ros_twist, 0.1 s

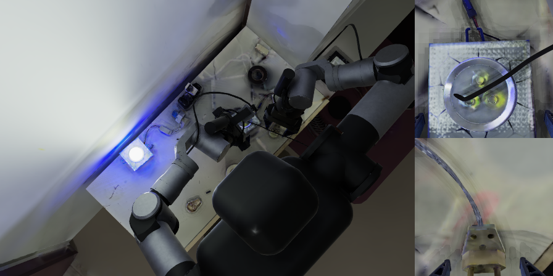R 127 -277 19, -10 28 -96, -95 -30 1, 55. L 232 -209 18, -10 -54 -84, -98 17 0, 97. Camera 156 30 1469, 9 -9 -99, -73 -68 0

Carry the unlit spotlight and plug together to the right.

right_twist: {linear: {x: 0.004, y: -0.030, z: 0.118}, angular: {x: 0.00, y: 0.00, z: 0.00}}
right_gripper: {position: 0.056}
left_twist: {linear: {x: 0.005, y: 0.064, z: 0.130}, angular: {x: 0.00, y: 0.00, z: 0.00}}
left_gripper: {position: 0.098}
